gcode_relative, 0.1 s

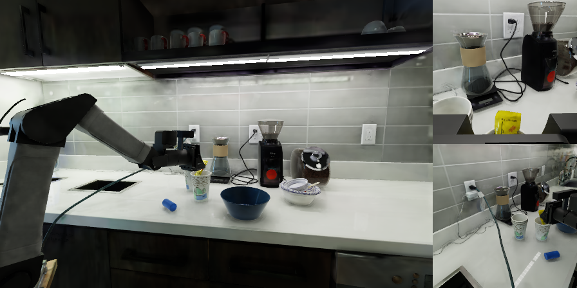R 497 231 145, 93 37 -10, 37 -93 -1, 28. Camera 176 -414 315, 52 85 -11, 85 -53 -1

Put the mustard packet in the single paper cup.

G91 G1 X0.1 Y0.4 Z-3.6 A0.0 B0.4 C0.0 S23.4
